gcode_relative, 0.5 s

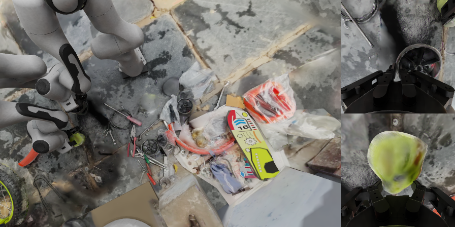R 308 -243 29, -21 -6 -98, 27 -96 0, 62. L 153 -94 103, 4 1 -100, 20 -98 -1, 8. Camera 467 375 1170, -8 2 -100, 29 96 0

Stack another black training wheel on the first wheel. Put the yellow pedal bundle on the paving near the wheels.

T1 G91 G1 X-0.2 Y-0.4 Z-0.1 A0.0 B0.0 C0.0 S22.5
T2 G91 G1 X-0.3 Y0.2 Z-13.0 A-0.2 B0.2 C0.1 S0.2
